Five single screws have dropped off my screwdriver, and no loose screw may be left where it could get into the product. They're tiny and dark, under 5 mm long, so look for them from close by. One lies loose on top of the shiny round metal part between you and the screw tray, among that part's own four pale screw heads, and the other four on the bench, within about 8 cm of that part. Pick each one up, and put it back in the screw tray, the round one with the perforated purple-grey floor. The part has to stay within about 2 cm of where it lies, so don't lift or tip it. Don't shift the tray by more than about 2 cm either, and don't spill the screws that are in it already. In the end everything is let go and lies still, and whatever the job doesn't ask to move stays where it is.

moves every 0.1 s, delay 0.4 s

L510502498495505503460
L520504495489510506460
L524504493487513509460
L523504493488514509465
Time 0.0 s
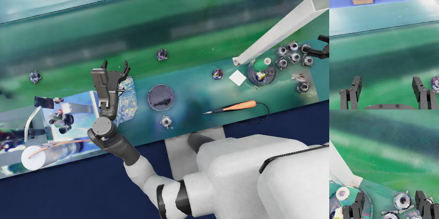C586 R649659327451558565581502559073e675662218 L459660308502530595600501498073e490680184

L522504493489514509477
L522503492489514509489
L522503491490514509500
L521503491490515509500
L521504490490515508500
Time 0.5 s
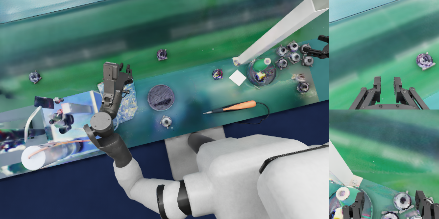C586 R649659327451558565581502559073e675662218 L468663305515548587597509478014e476673183

L518504490491515509500
L517504489491516509500e469462504
L517504489492516508500e470458505
L514505488492516509500
L514505487492516509500
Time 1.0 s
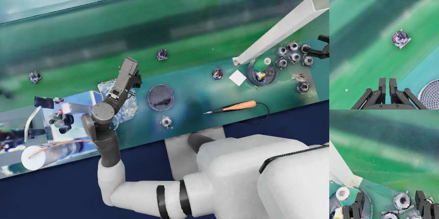C586 R649659327451558565581502559073e675662218 L480665300527565571586516452006e460659183

L514504487493516508500
L514503488494516508500
L513503487494517507500e486462511
L511503487495517507500e489468512
L507503487495517508500
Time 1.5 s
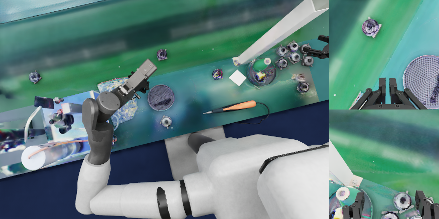C586 R649659327451558565581502559073e675662218 L489667294535579551566518427006e447641187

L511502486495518507500
L513501487496518506500
L513502487497517506500e495480513
L509502487497517506500
L507501486497518507500
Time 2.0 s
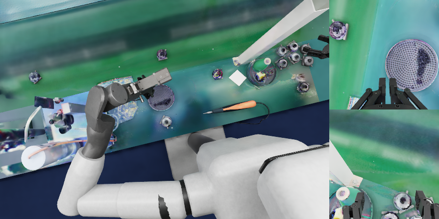C586 R649659327451558565581502559073e675662218 L495670286537588530537516409006e442628193

L507501485497518506500
L506501485498518506500
L506501484498519506500
L507501484498519506500
L506501484498519505500
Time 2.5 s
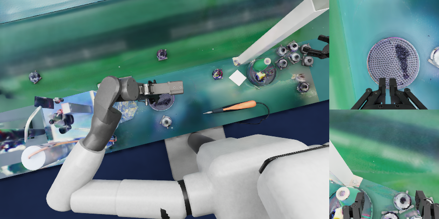C586 R649659327451558565581502559073e675662218 L502672278536593512505511401006e441620200

L507501483498519505500
L505502485498517505500
L504502487499515503500
L503501489499512502500
L502500493499507502500
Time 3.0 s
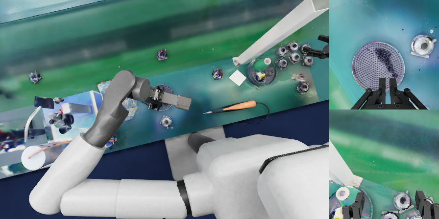C586 R649659327451558565581502559073e675662218 L506673269529596497471506404006e441606205

L502500495499506502500
L502501494499507501500
L502501492499507501500
L502501492500507501500e504484503
L503501492500508502500e505482504
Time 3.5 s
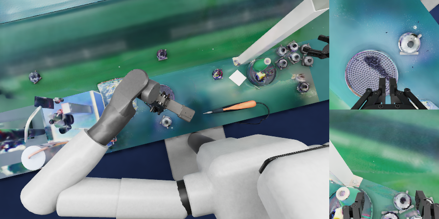C586 R649659327451558565581502559073e675662218 L507674264523597490452502412006e442599209

L500500496500505502500
hold
hold
hold
hold
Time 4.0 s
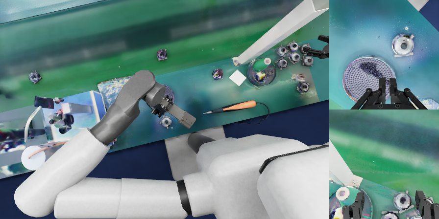C586 R649659327451558565581502559073e675662218 L508675261520597486442500419006e444594211

L503512491499501499500
L506524483498502498500
L506525480497502497500
L506524479497502497500
L507527478497501497500
L509529475496501497500
L508527476497502497500
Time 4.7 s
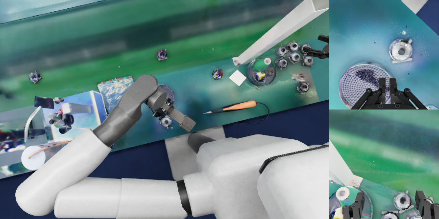C586 R649659327451558565581502559073e675662218 L510680257521597485440500420006e443595211

L506524478497502498500
L506520481497501498500
L505516485e497516496
L503510489e497515495
L504508491498501498500
